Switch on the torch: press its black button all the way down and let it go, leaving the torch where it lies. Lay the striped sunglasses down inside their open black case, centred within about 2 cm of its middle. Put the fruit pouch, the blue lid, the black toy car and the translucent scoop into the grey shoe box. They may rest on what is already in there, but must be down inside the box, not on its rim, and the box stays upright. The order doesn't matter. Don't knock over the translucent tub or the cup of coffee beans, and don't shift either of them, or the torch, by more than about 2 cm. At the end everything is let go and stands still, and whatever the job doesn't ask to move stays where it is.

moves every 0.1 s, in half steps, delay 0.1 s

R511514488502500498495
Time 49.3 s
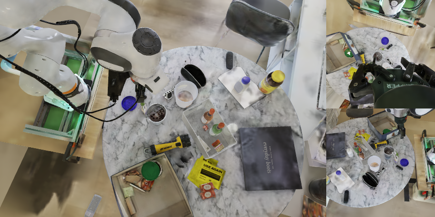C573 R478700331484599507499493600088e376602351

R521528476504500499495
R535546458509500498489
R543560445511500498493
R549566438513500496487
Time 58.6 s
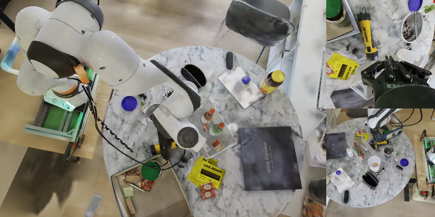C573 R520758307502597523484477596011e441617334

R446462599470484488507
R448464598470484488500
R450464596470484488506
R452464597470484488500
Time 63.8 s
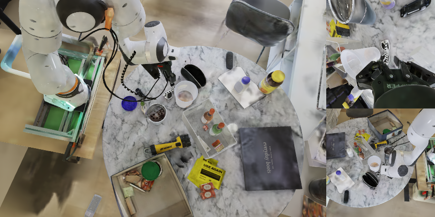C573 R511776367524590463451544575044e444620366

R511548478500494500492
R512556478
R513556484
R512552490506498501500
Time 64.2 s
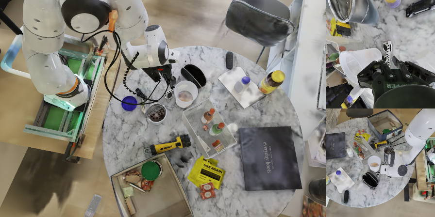C573 R511780364525589461449546573035e447622367

R511542496506498501500
R511534498506498501500
R508530500506500501500
R508528500506500499500
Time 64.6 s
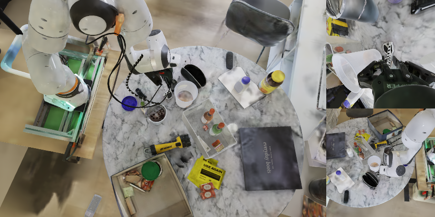C573 R513785362525589461448546572035e451626368

R506530499506500499500
R504528499506500501500
R502522502506500501500
R501518504508500502500
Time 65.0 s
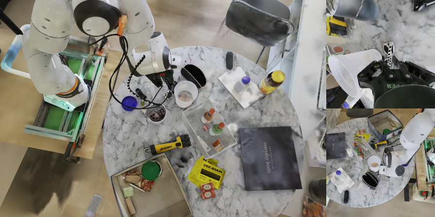C573 R514787361526589461449547572035e452628368

R501514506508498502500
R501510504506498501500
R499508504506500501465
R499506504504500501465
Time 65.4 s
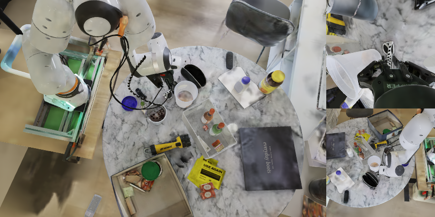C573 R514788361526589463448545573033e453628368

R499504504504500501467
R500502502502500500477
R500502502502500500486
R498502502500500500487
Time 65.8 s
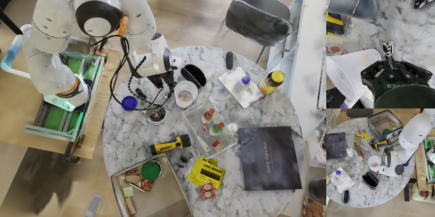C573 R514788362526590464449544573013e453629368

R498502502500500500487
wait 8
R492482509
R486462518
R478438526500498502490
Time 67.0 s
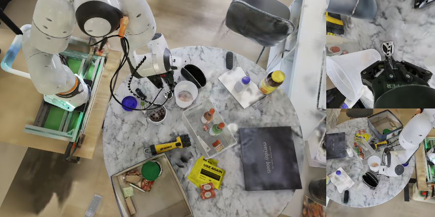C573 R514788362526590464449544573013e453628368

R473412535499496504490
R467396532495482513490
R465388524491468523490
R460388517490460529490
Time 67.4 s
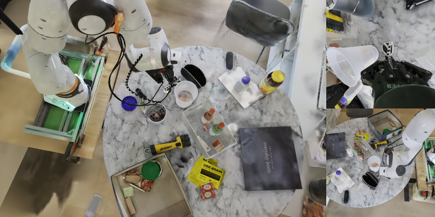C573 R513780369524591467442541570013e448623366

R459390510492456531490
R458394508491454533490
R458396506493452533490
R464400509493450533490
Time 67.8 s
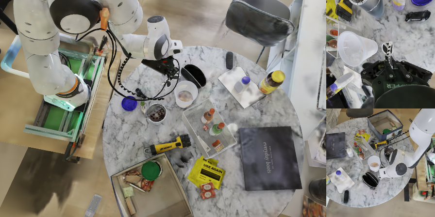C573 R510770373519593469425534556013e440616363

R469400512495450534490
R485408515496450532490
R500416518498450532490
R524436515500448533490
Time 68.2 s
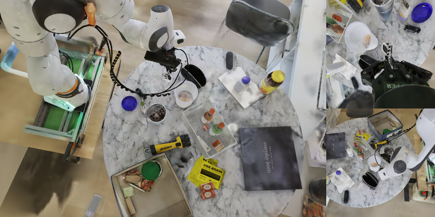C573 R510758378511595472408521532013e433611360

R544456515500448533490
R557478509502448533490
R563498510504450533490
R567514511505450536490
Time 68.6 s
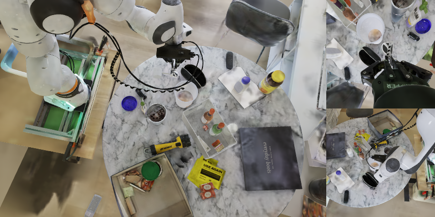C573 R518752379506596474401508508013e435612359

R569524512507448536490
R571528514508448534490
R570528516509448534490
R569528520512448533490
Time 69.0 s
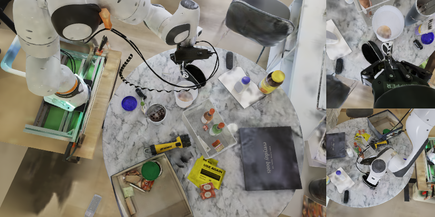C573 R527756379500597476401496485013e443617358

R569528522514448533490
R567530521516450534490
R561528520516452532490
R547522519513464525490
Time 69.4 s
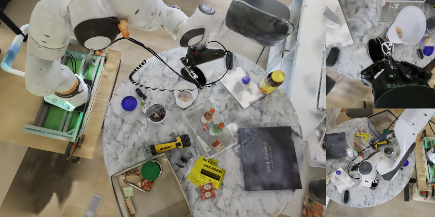C573 R538762380492597479411483458013e454627357

R535522521514468523490
R522520521512470521490
R514518521512472521490
R511514518513476519490
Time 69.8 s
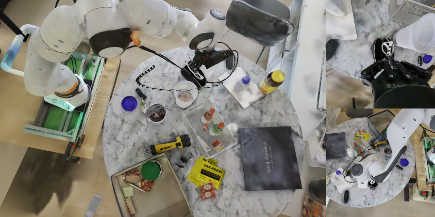C573 R543766380488597480418479446013e460634356

R507508518511482516490
R501504515509486514490
R497504516510490512490
R493504515508492510490
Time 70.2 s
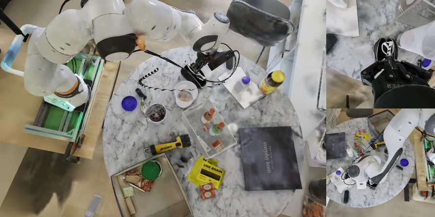C573 R546770381485597481424477439013e463639356

R491504515508492510490
R491498515508494510490
R493492513509494508490
R493488513507496507490
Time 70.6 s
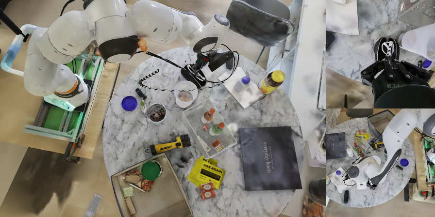C573 R545772381484597481425476438013e464641356

R493486513507496507490
R493484513507496507490
R493486513507496507490
R492486511507498507490
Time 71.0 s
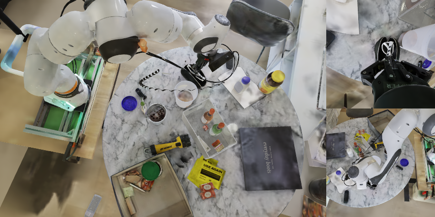C573 R545772382483597483426476437013e464641356

R495490507503498505490
R495494503
R496498501
hold
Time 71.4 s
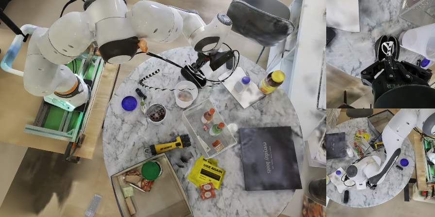C573 R545771383481597484427476436013e464641356

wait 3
R501516496500502500490
R501530494500504500490
R501530494
R505538495
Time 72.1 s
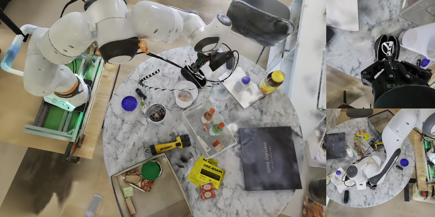C573 R544773382480597484427475436013e465642355

R511538498
R515538499501504496490
R516534499499504494490
R518532500499504494490
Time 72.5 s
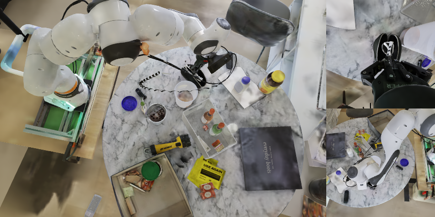C573 R543776382479596485427474436013e466644355

R518528500499504494490
R518524500499504494490
R518524500499502494490
R516526499497502493490
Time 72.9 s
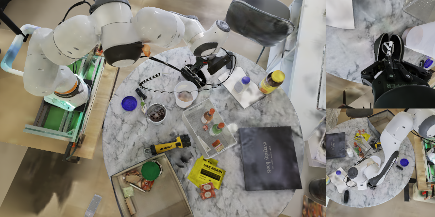C573 R543779382478596485427474437013e467646355

R517522497497502493490
R517518497497502493490
R519512498498502491490
R519510498498502491490
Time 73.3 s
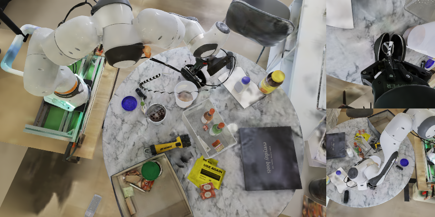C573 R543781382478596486427474437013e467647355

R517508497498502491514
R513508496497502493512
R509508498497502495512
R504504499
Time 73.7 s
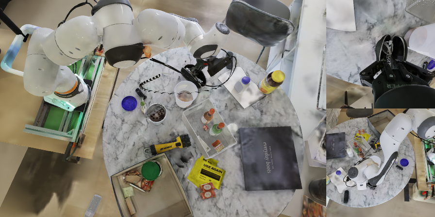C573 R545782382480597486426476437023e468647355

hold
hold
hold
hold
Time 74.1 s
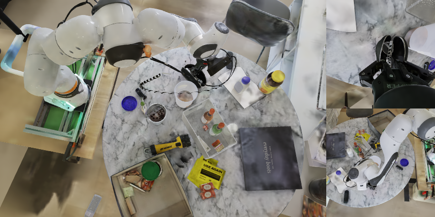C573 R545782382482597485425476438025e468647356

hold
R502478502
R504456503
R499424506
R488394510
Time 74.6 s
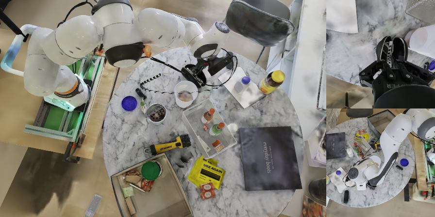C573 R547780382483597485425477438025e467646356

R461384511
R436386514501500506500
R404412512499506506507
R380436507497514504507
